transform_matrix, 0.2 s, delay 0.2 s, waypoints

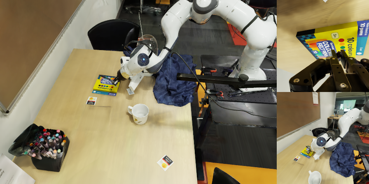R 778 21 65, 55 -29 -78, 40 91 -6, 15. Camera 552 933 975, 5 -67 -74, -100 -8 0
matrix: -0.733 0.401 0.549 0.778 0.280 0.914 -0.294 0.021 -0.620 -0.062 -0.782 0.065; gripper: 0.015

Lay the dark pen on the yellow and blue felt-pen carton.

matrix: -0.695 0.509 0.509 0.791 0.384 0.860 -0.335 0.019 -0.608 -0.038 -0.793 0.047; gripper: 0.000
